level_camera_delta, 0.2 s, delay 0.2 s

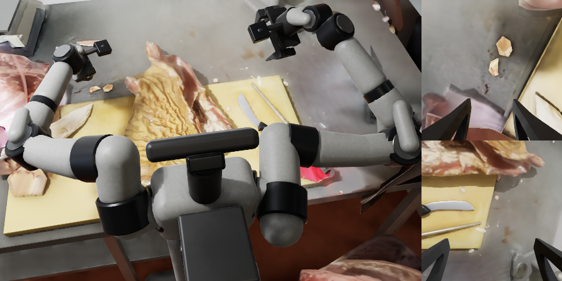R 143 712 839, -47 83 30, -38 -50 78, 89. L -398 909 926, 1 91 42, 49 36 -79, 43. Camera 1040, 0 81 59, 100 0 0

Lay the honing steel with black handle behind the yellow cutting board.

R511540515474525500500 L500500500500500500501
